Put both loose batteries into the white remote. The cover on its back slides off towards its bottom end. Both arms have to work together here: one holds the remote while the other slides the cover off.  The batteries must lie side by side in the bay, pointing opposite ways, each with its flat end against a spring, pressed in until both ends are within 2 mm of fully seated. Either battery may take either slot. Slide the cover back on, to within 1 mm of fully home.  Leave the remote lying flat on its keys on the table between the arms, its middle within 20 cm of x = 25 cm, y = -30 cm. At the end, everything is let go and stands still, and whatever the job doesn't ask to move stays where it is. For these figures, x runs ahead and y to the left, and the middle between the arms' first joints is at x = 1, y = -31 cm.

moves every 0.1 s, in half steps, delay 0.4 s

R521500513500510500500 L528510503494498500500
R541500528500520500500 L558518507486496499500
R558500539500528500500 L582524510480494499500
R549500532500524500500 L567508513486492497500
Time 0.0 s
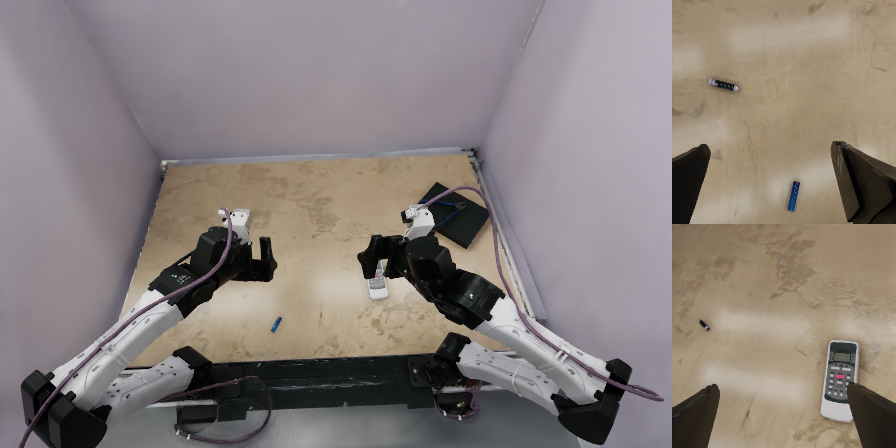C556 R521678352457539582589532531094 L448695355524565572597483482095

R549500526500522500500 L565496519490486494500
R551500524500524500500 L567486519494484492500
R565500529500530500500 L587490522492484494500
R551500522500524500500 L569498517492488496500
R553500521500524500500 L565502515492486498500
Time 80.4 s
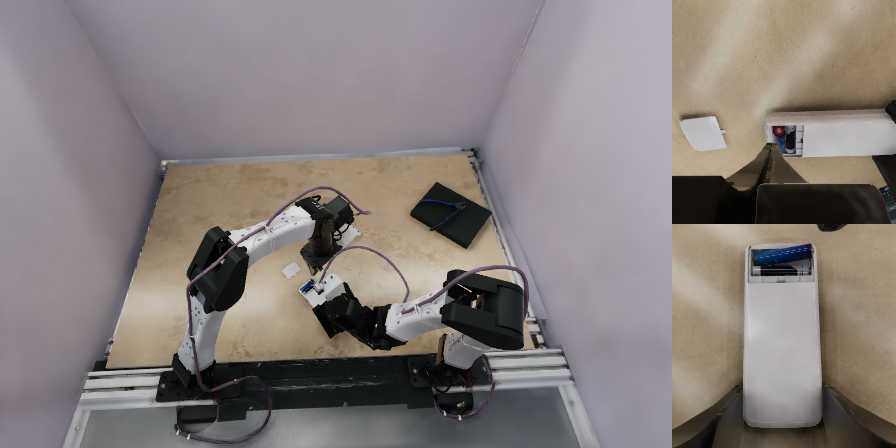C556 R490735338446559559574500568054 L482725362504600504565500424000

R510514490496498494490 L499512488494498508500
R510514490494496494490 L498510490496498506500
R510514490494496494490 L500502494
R510514490494496494490 L502494500
R508514490494496494490 L502494502
R510514490494498494490 L502494502
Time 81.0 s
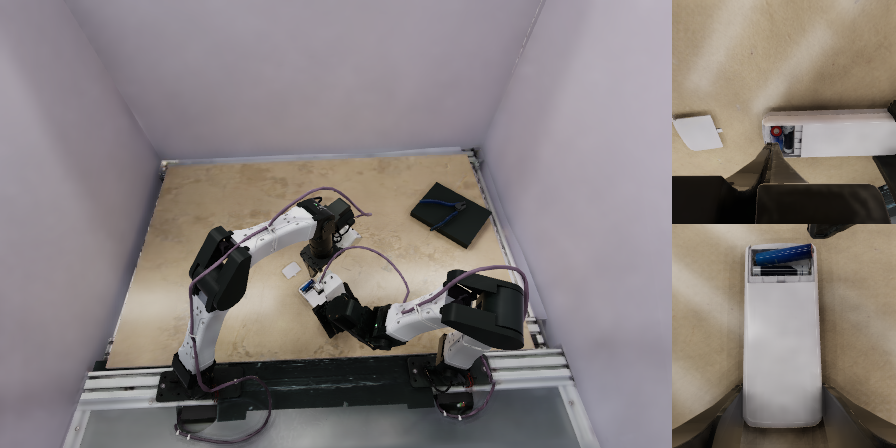C556 R490735338446559559574500568054 L481728361500600501565500424000

R510514490496498494490 L502496502
R510514490496498494490
R508514490494496494490
R510514490494496494490
R510514490494496494490
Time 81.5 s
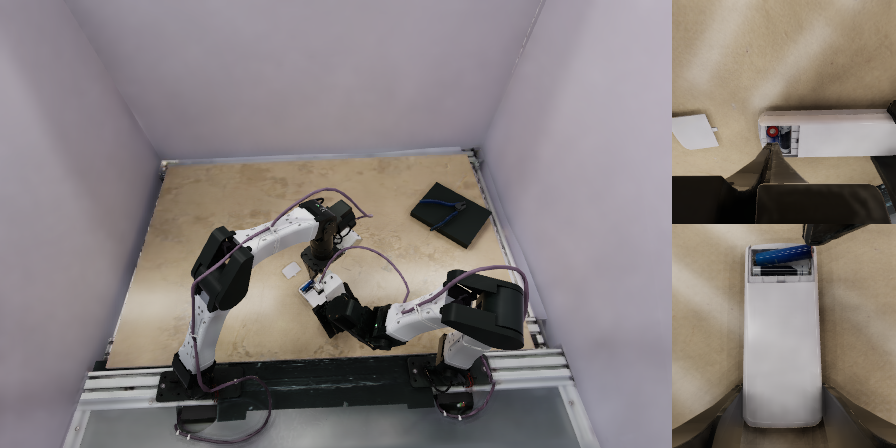C556 R490735338446559559574500568054 L481727360500600501566501425000

R509514488494496494490
R510514490494498494490
R510514490496498494490
R510514490496498494490
R509514488494496494490 L479500481
R510514490494496494490 L458502460502498498500
R510514490494498494490 L454504458
R509514488494496494490 L469498472
R508514490494496494490 L492496496504498494500
R508514490494496494490 L498514502
R509514488494496494490 L492524496
R510514490494496494490 L492528496
R510514490494498494490 L492530496
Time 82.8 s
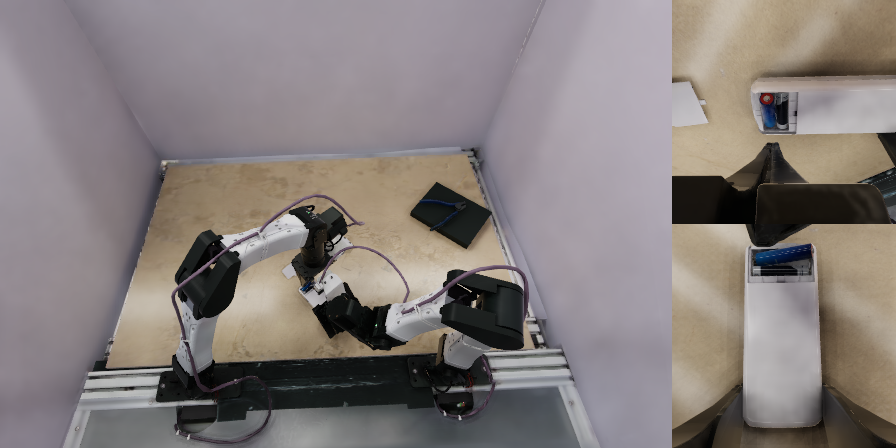C556 R490735338446559559574500568054 L476726355500600501566501425000

R510514490496498494490 L492532496
R510514490496498494490 L492538496
R508514490494496494490 L490544494496498504500
R510514490494496494490 L490548494494498504500
R510514490494496494490 L488556491492498506500
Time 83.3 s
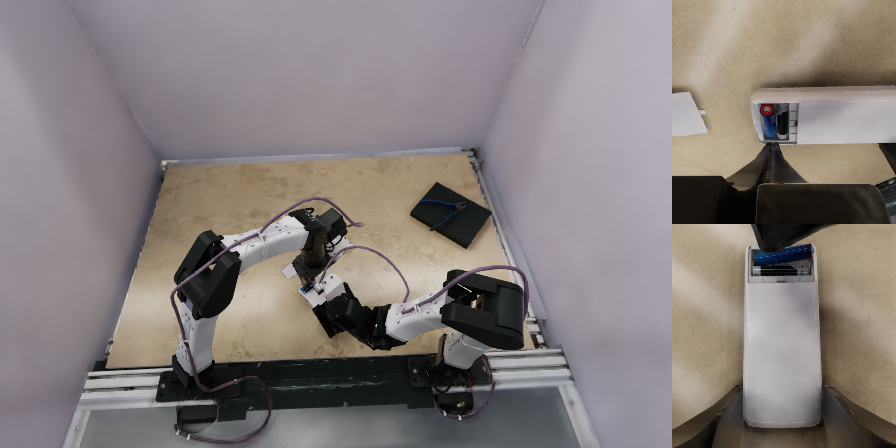C556 R490735338446559559574500568054 L476729355501600502566501425000

R508514490494496494490 L485570487490498508500
R510514490494498494490 L481572485488498509500
R510514490496498494490 L479572487490498510500
R510514490496498494490 L477570489490498510500
R508514490494496494490 L476570491490498510500
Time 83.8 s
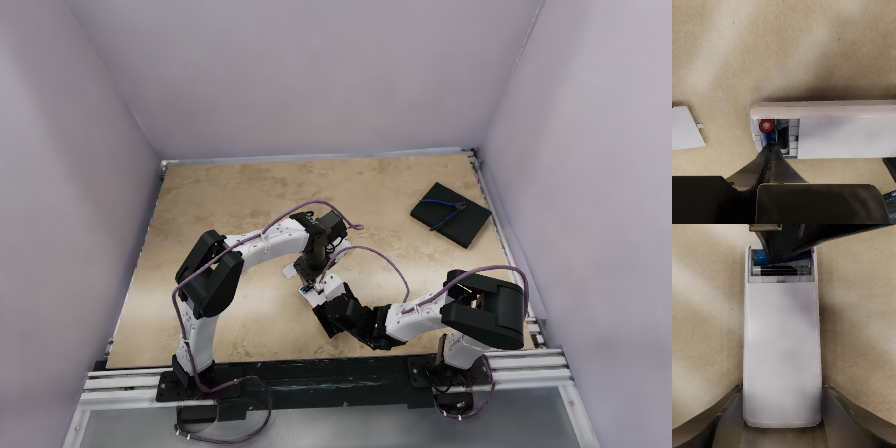C556 R490735338446559559574500568054 L477733356501600502566501425000

R510514490494496494490 L476570491490498510500
R510514490494496494490 L476570491490500510500
R508514490494496494490 L476566493490500508500
R510514490494498494490 L476566493490500508500
R510514490496498494490 L476566493490500508500
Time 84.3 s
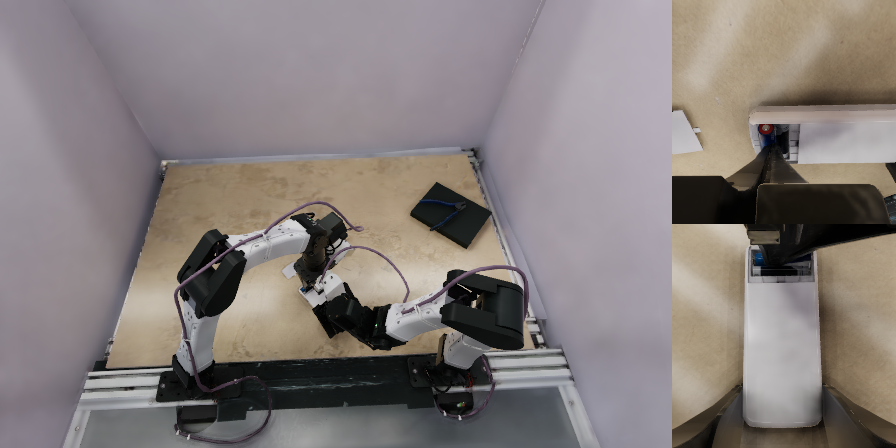C556 R490735338446559559574500568054 L477733356501600502566501425000

R510514490496498494490 L476566493490500508500
R509514488494496494490 L482538495494498506500
R510514490494496494490 L486510495498498502500
R510514490494496494490 L488492495
R509514488494496494490 L488476495
R510514490494496494490 L490464494
R510514490496498494490 L492454496
R510514490496498494490 L494460498
R510514490496498494490 L492472498
R510514490494496494490 L492484498
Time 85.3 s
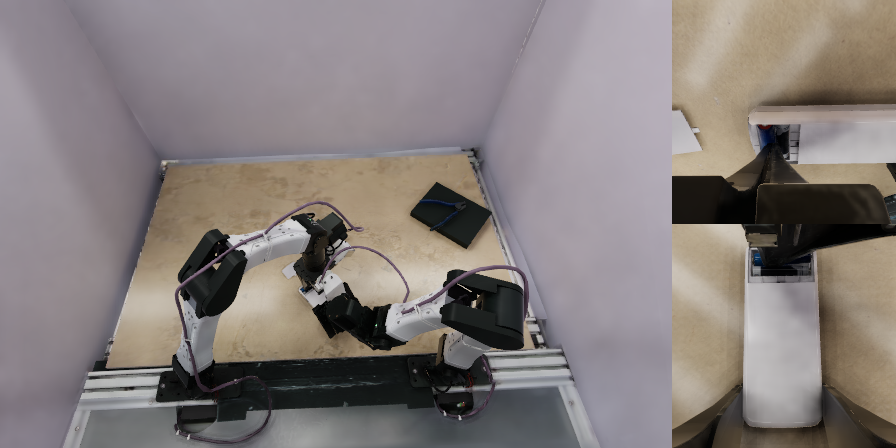C556 R490735338446559559574500568054 L476732355500600501566501425000

R510514490494498494490 L492490496
R510514490494496494490 L492492498
R509514488494496494490 L494492500
R509514488494496494490 L496492500
R508514490494496494490 L496492500
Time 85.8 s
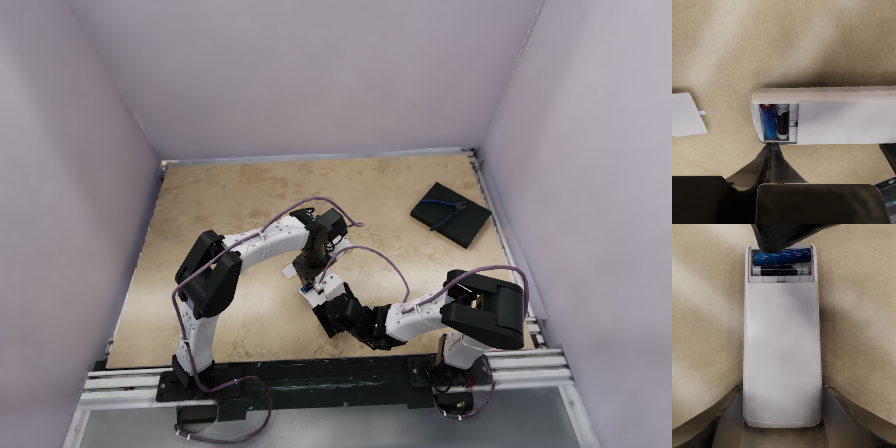C556 R490735338446559559574500568054 L476729355500600501566501425000

R510514490494496494490 L498496500
R508514490494496494490
R510514490496498494490
R510514490496498494490
R510514490494498494490
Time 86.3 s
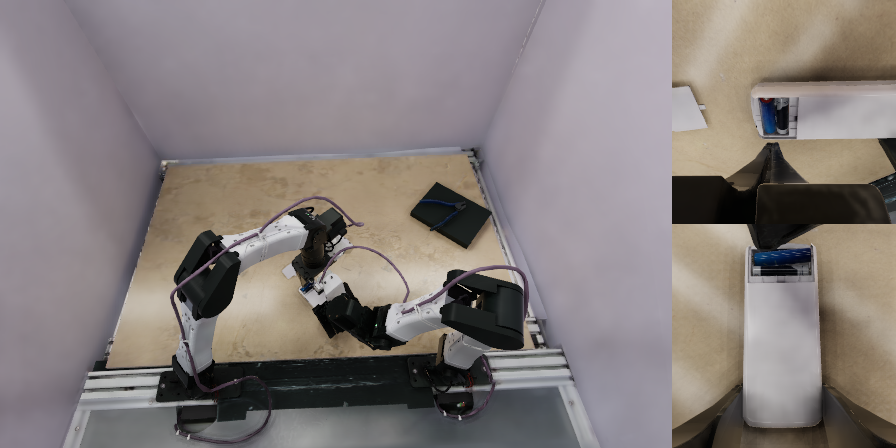C556 R490735338446559559574500568054 L476727355500600501566501425000

R510514490494496494490
R510514490494496494490
R509514488494496494490
R510514490494496494490
R510514490494498494490
R508514490494496494490 L515502517
R510514490496498494490 L530502533
R510514490494498494490 L530504533
R510514490494498494490 L519512521
R508514490494496494490 L500526502494500504500
R509514488494496494490 L496528496494500504500
R509514488494496494490 L498534498494500504500
R508514490494496494490 L500540496494502504500
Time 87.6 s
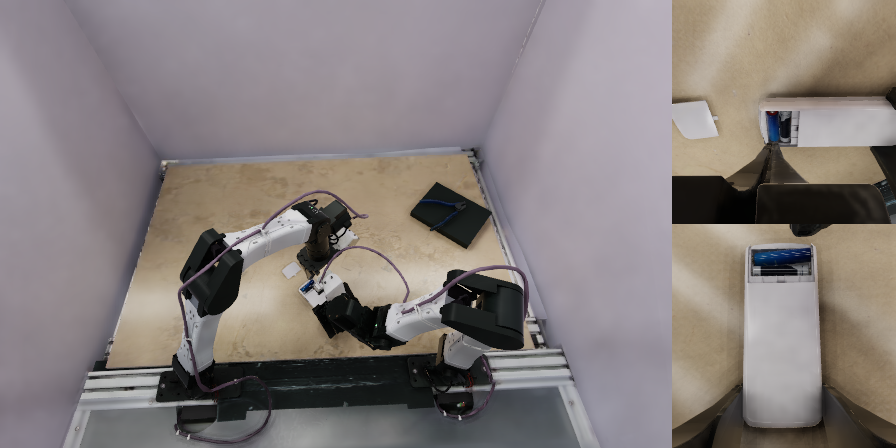C556 R490735338446559559574500568054 L480726360503600504566501425000

R508514490494496494490 L498548494494502506500
R508514490494496494490 L498556494494502506500
R510514490496498494490 L496562492494502506500
R510514490496498494490 L496564492492502506500
R510514490496498494490 L496570490492502508500
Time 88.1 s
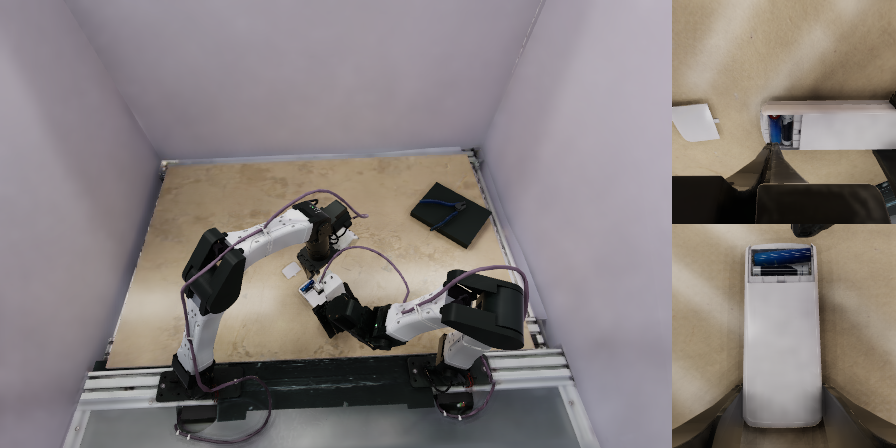C556 R490735338446559559574500568054 L480727360502600503567501426000

R510514490494496494490 L496574490490502508500
R510514490494496494490 L495576488490502508500
R508514490494496494490 L495578488490502508500
R509514488494496494490 L495570488492502506500
R508514490494496494490 L495570488492502506500
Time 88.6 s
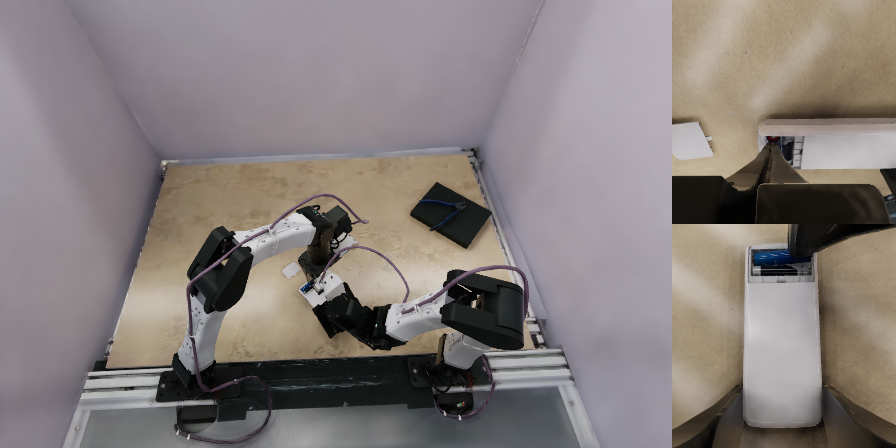C556 R490735338446559559574500568054 L479732359500600501567501425000

R510514490494498494490 L498538492496502504500
R510514490496498494490 L500506498498502500500
R510514490496498494490 L502488498500502498500
R508514490494496494490 L502472498
R510514490494496494490 L502460500
R508514490494496494490 L504450502
R509514488494496494490 L506456502
R510514490496498494490 L504466500
R510514490496498494490 L502480498
R510514490494496494490 L502486498
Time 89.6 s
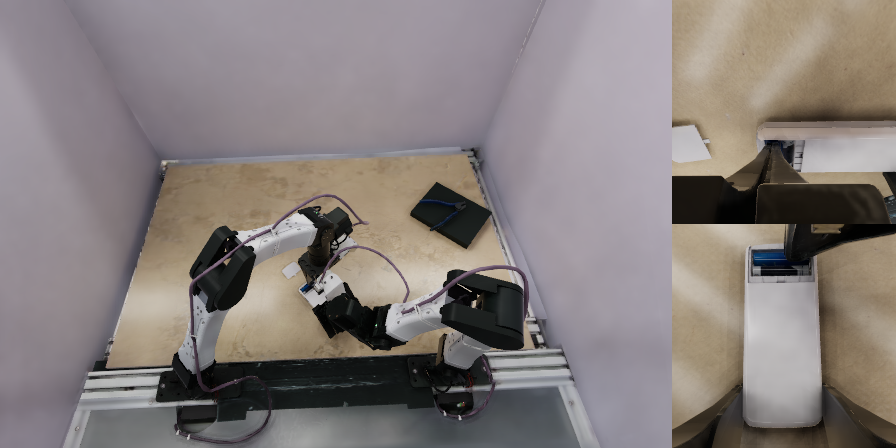C556 R490735338446559559574500568054 L479732359499600500567501425000

R510514490494496494490 L504488500
R510514490494496494490 L504488500
R510514490494496494490 L506488502
R510514490496498494490 L506488502
R510514490496498494490 L504492500
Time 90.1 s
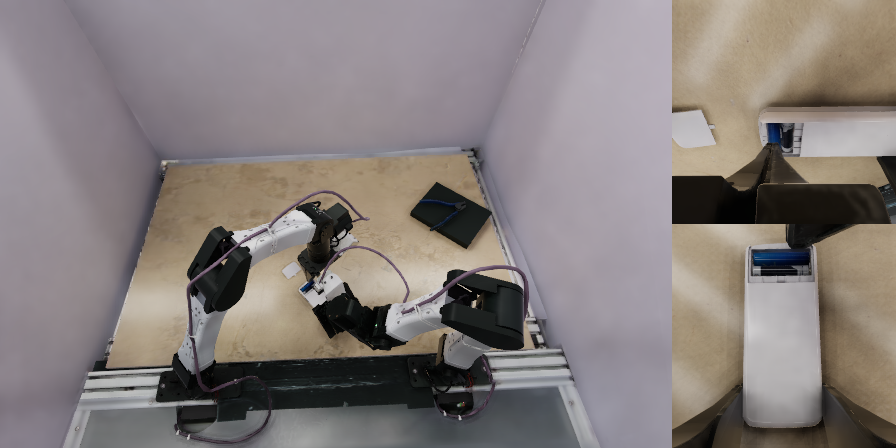C556 R490735338446559559574500568054 L479729359499600500567501425000

R510514490496498494490 L502496498
R510514490494496494490
R510514490494498494490 L500504498
R510514490494496494490 L498506498
R509514488494496494490 L498504498
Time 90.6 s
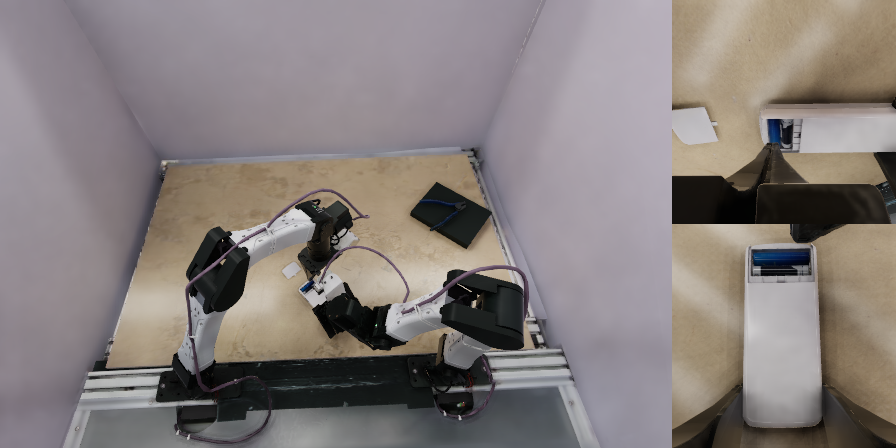C556 R490735338446559559574500568054 L480727360501600501567501425000

R509514488494496494490 L498504498
R508514490494496494490 L498504498
R508514490494496494490 L498504498
R508514490494496494490 L498504498
R510514490496498494490 L500504498
R510514490496498494490 L498504498
R510514490496498494490 L498504498
R508514490494496494490 L498504498
R510514490494498494490 L500504498
R510514490494496494490 L500504498
R509514488494496494490 L498504498
R509514488494496494490 L492494506500488502514
R509514488494496494490 L485482511502476502507
R508514490494496494490 L479478519504462502509
R510514490494496494490 L473476527506450502500
R510514490494496494490 L472474535508442500508
R510514490496498494490 L474472535510438500506
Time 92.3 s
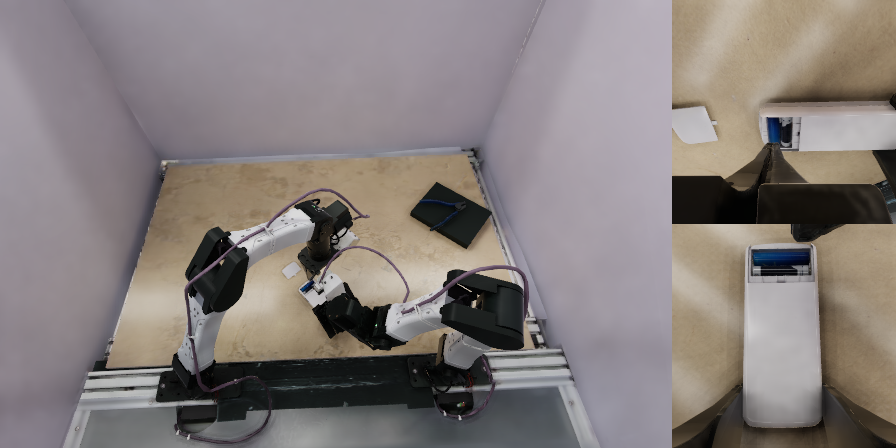C556 R490735338446559559573500568054 L480727359501600501567500426005

R510514490496498494490 L476472535512436501510
R510514490496498494490 L478470535514436501507
R508514490494496494490 L478472533514436501510
R510514490494498494490 L476474533514434501506
R510514490494498494490 L474478531514434501510
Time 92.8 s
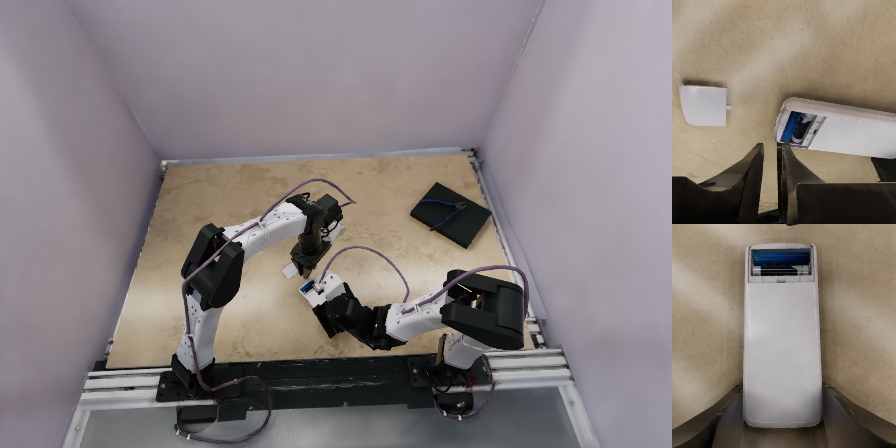C556 R490735338446559559573500568054 L475726362499600500584501446015

R509514488494496494490 L473480529514434503506
R509514488494496494490 L471486525514434503510
R509514488494496494490 L471490523512434503506
R509514488494496494490 L471494523512434503510
R508514490494496494490 L471496527514434503507
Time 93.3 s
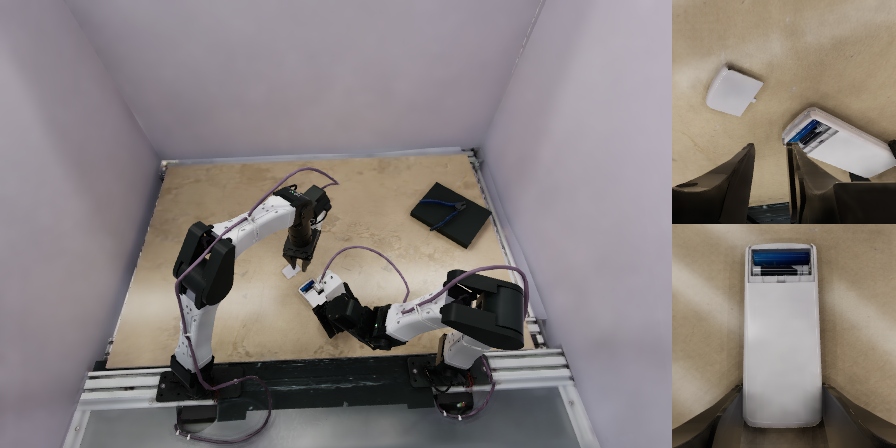C556 R490735338446559559573500568054 L470723367498600504598502482031

R508514490494496494490 L471498529514434503511
R508514490494496494490 L471498529516434501507
R510514490494498494490 L472500531516432501510
R510514490496498494490 L472504531518432501506
R510514490496498494490 L474510533518436501510
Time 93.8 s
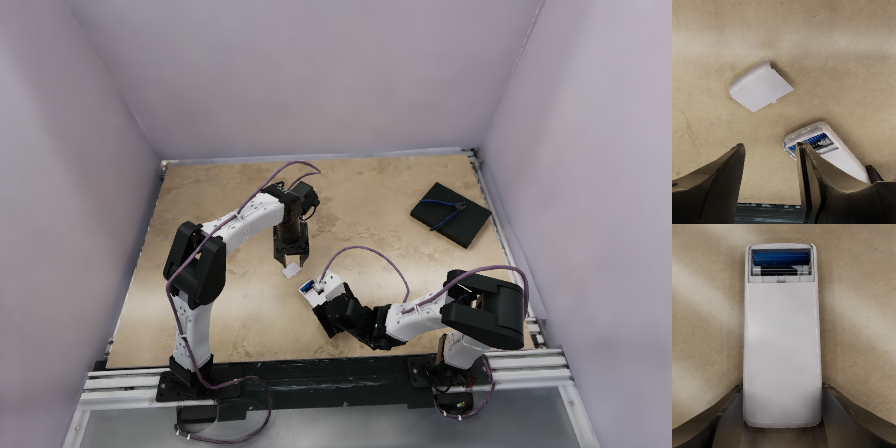C556 R490735338446559559573500568054 L465723369495600505598504517045

R508514490494496494490 L476514531518442503506
R510514490494498494490 L481510529516454503505
R510514490494496494490 L487508527514466503500
R509514488494496494490 L489508523512474503500
R509514488494496494490 L489510521512478503500
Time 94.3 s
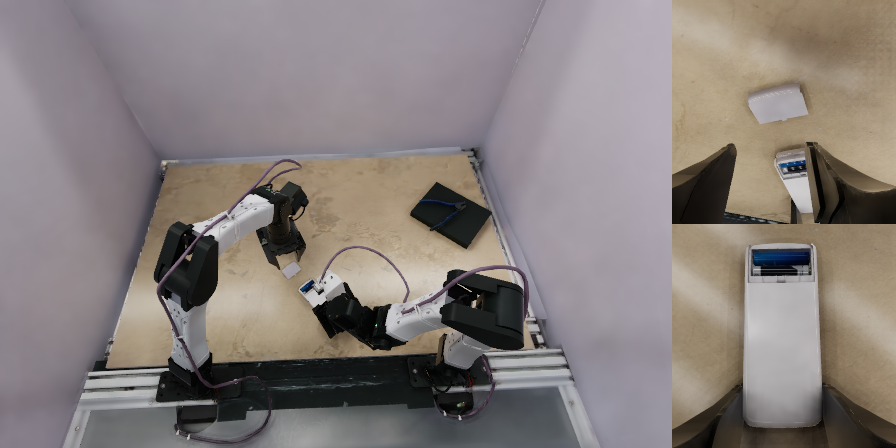C556 R490735338446559559573500568054 L461725370493600507588503547058

R508514490494496494490 L485514519510480502500
R510514490494496494490 L485516519510480502500
R510514490494498494490 L487510519510484502500
R510514490496498494490 L489504519510488504500
R510514490496498494490 L491500518510490504500
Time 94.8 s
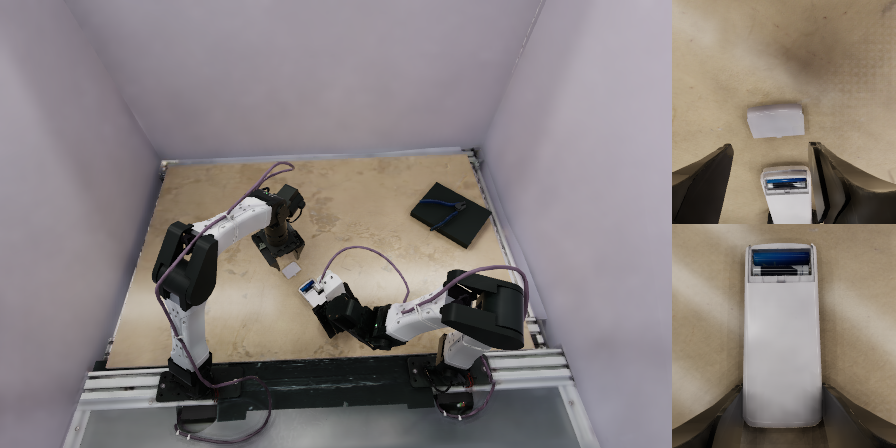C556 R490735338446559559573500568054 L460728372492599508579502561060

R508514490494496494490 L489500516510492504500
R508514490494496494490 L489498516508492504500
R508514490494496494490 L489498514508494504500
R508514490494496494490 L491496514506494504500
R510514490494498494490 L493496512506496502500
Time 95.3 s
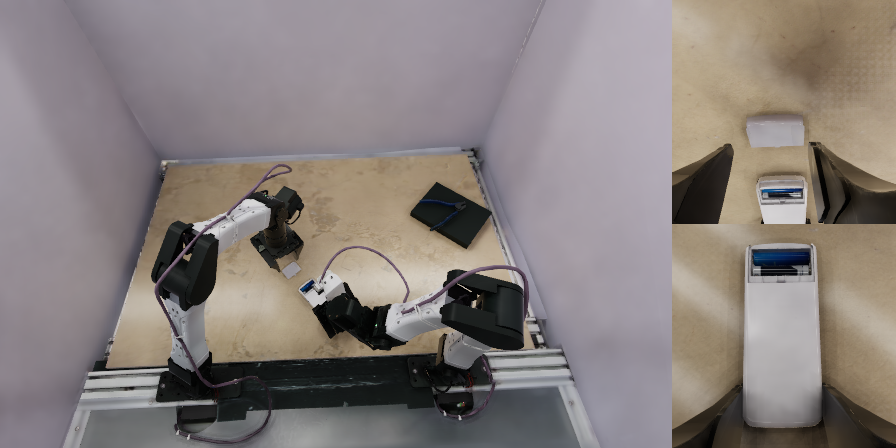C556 R490735338446559559573500568054 L460730373492599509577501564060

R510514490496498494490 L496496508
R510514490496498494490 L498496504
R509514488494496494490
R510514490494498494490
R510514490494498494490 L500502496
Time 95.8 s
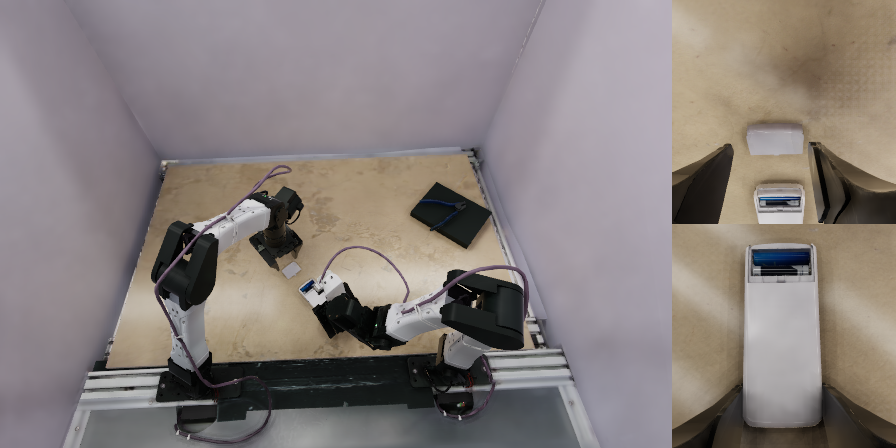C556 R490735338446559559573500568054 L459730374489599511575501566060

R508514490494496494490 L500504496
R509514488494496494490 L500504496
R509514488494496494490
R509514488494496494490
R508514490494496494490
R508514490494496494490
R508514490494498494490 L504510500
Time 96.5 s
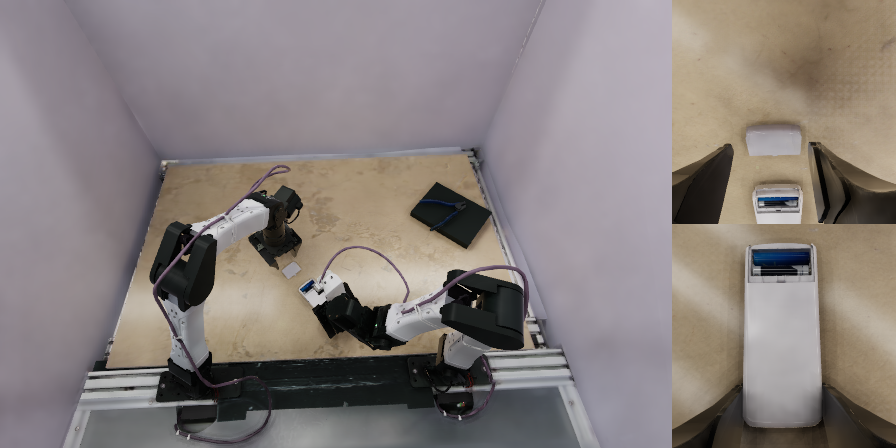C556 R490735338446559559573500568054 L458730375489599513575500567060

R510514490496498494490 L504518498
R510514490496498494490 L504524498
R509514488494496494490 L504526498
R510514490494496494490 L506524500
R510514490494498494490 L506526500
R509514488494496494490 L506530498498498500500
R508514490494496494490 L506532496
R509514488494496494490 L506528496
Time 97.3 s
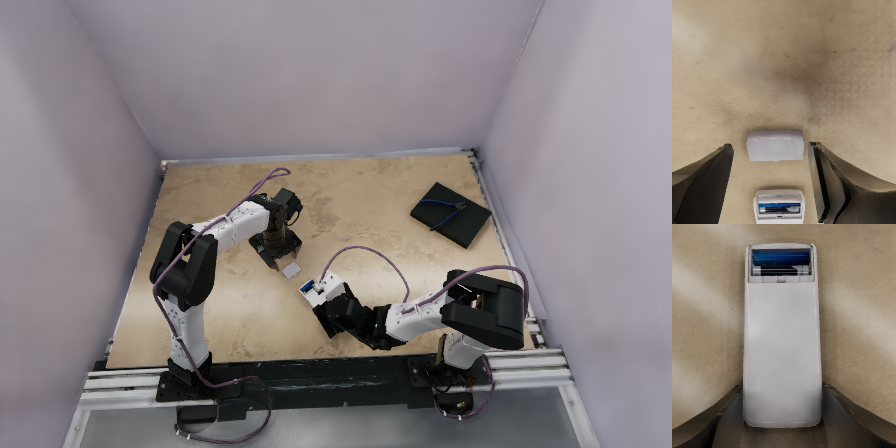C556 R490735338446559559573500568054 L458732374490599513575499567060

R509514488494496494490 L506524498
R510514490494498494490 L504522496
R510514490494498494490 L502524496494500502500
R508514490494498494490 L502524494494500504500
R509514488494496494490 L502524494494500504500
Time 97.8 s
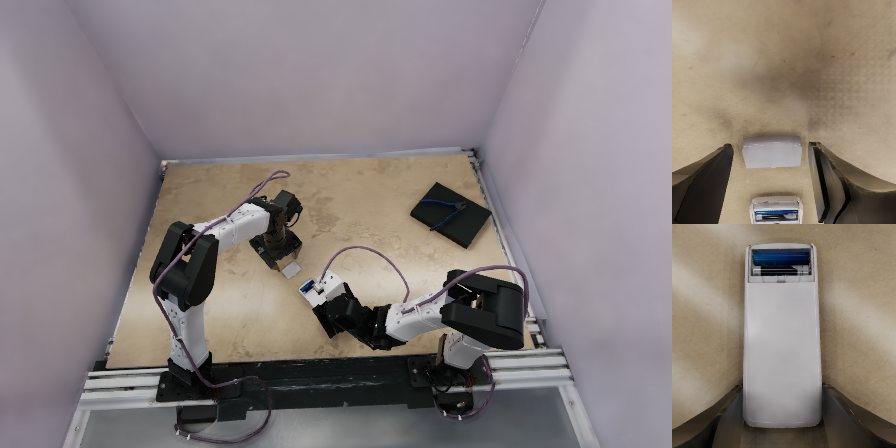C556 R490735338446559559573500568054 L459733375490598515574497567060

R509514488494496494490 L502520494494500502500
R509514488494496494490 L502510498
R509514488494496494490
R508514490494496494490 L504496500
R508514490494496494490 L502496502
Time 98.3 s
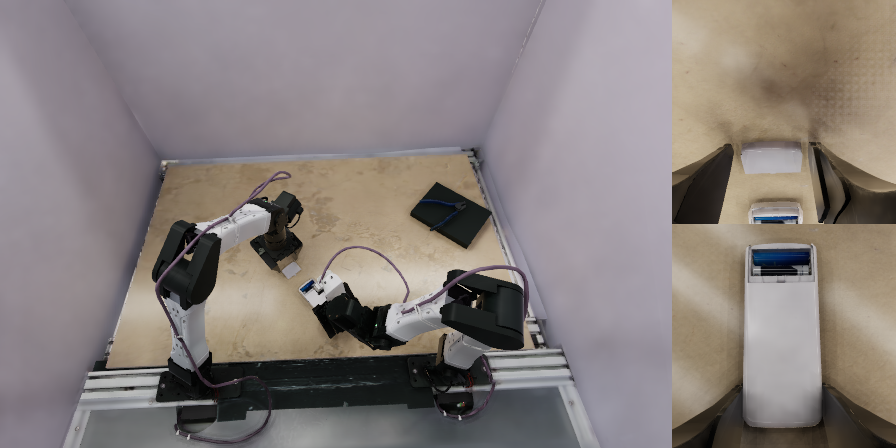C556 R490735338446559559573500568054 L458736374489599512574500567060

R508514490494496494490 L502498502
R510514490496498494490 L502498500
R510514490496498494490 L504496500
R510514490496498494490 L502498500
R508514490494496494490 L502498502
R510514490494498494490
R510514490494498494490
R509514488494496494490
R508514490494496494490
R508514490494496494490
R509514488494496494490
R508514490494498494490
R510514490494498494490
R508514490494496494490
R509514488494496494490 L502498502502500500460
R509514488494496494490 L502498502502500500460
R510514490494498494490 L500498502502500500460
R508514490494498494490 L500498500500500502460
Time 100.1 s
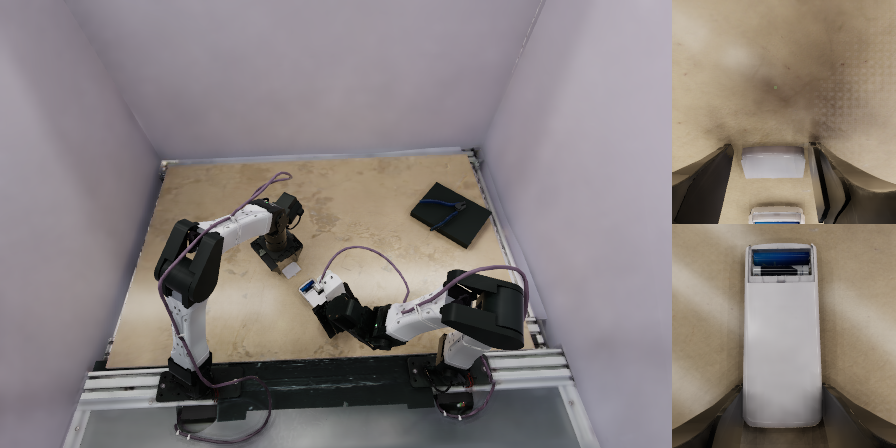C556 R490735338446559559573500568054 L459736374489599511574500568060

R508514490494496494490 L500498500500500502460
R509514488494496494490 L500498500500500502460
R509514488494496494490 L500476498
R510514490494498494490 L500454496
R508514490494498494490 L509442488498502496490
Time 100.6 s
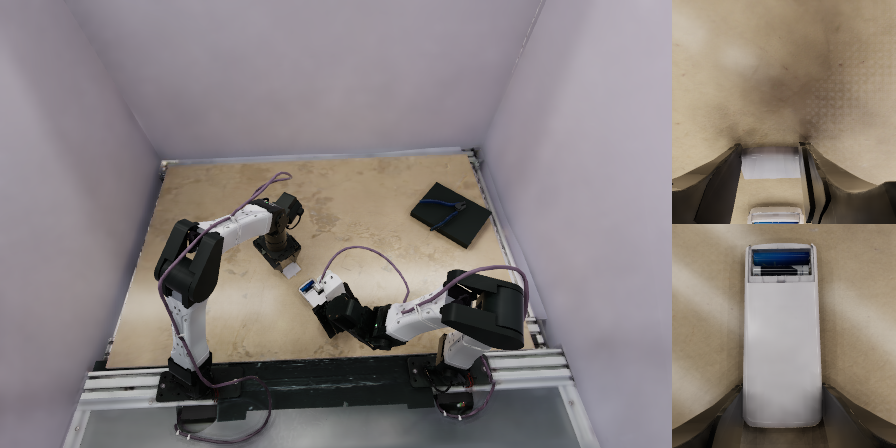C556 R490735338446559559573500568054 L459736375490599512574500568046

R508514490494496494490 L515436477496502492490
R509514488494496494490 L532446453491502484490
R509514488494496494490 L547454442487502475490
R510514490494498494490 L542468450489502477490
R508514490494498494490 L541482448487502477490
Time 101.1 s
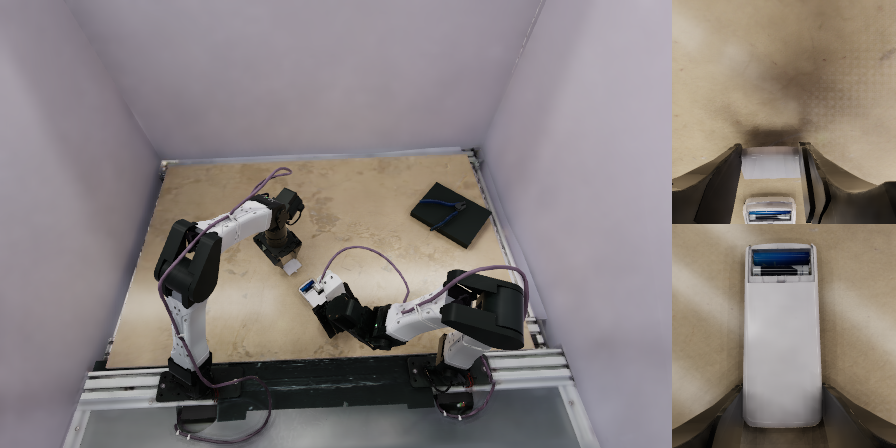C556 R490735338446559559573500568054 L460732376490599513574499568046

R508514490494496494490 L535494448487502481490
R509514488494496494490 L533502446487502481490
R509514488494496494490 L528508451489502483490
R508514490494496494490 L524510461493500486490
R508514490494498494490 L519508473495500488490
